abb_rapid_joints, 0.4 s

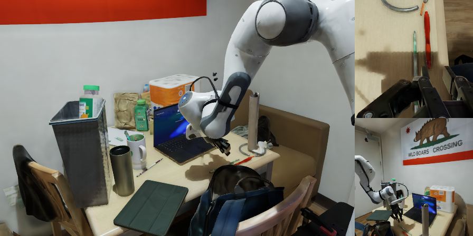R joints 4 32 -5 -115 -50 134 -52, 580 -113 98, -1 -58 -82, -100 1 1, 26. Camera -93 531 621, 80 -48 -36, -53 -85 -4
MoveAbsJ [4.3,31.9,-5.1,-114.9,-50.0,134.2,-51.6], vmax, fine, tool0;
g_MoveTo 26.4;

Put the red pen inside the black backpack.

MoveAbsJ [2.9,34.8,-7.4,-114.8,-53.0,138.7,-51.3], vmax, fine, tool0;
g_MoveTo 26.2;
